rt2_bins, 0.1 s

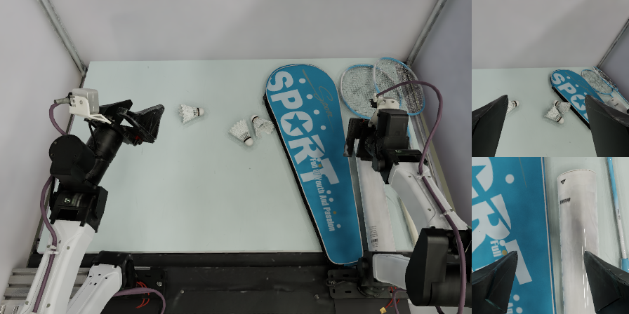R 333 -315 125, 75 -4 -67, -10 -99 -5, 76. L 296 218 353, 92 -37 15, -40 -86 31, 86. Camera -183 3 947, 51 2 -86, 0 -100 -2

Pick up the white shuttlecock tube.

0 129 123 125 127 130 128 31 128 128 128 128 128 128 0
